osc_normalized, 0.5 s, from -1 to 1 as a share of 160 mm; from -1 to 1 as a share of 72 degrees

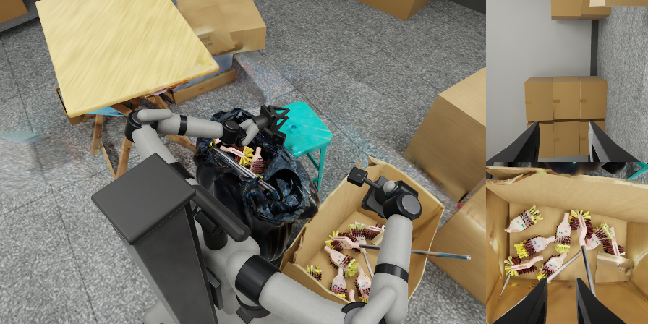R 395 -195 799, 6 34 -94, 97 19 13, 20. L 501 216 794, 97 -23 -8, -9 -1 -100, 34. Camera -227 -322 1695, 42 43 -80, 72 -69 0

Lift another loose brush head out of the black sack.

[-0.002, 0.004, -0.007, 0.000, -0.005, 0.002, 0.56, -0.001, -0.115, -0.053, 0.112, -0.032, -0.123, 0.22]
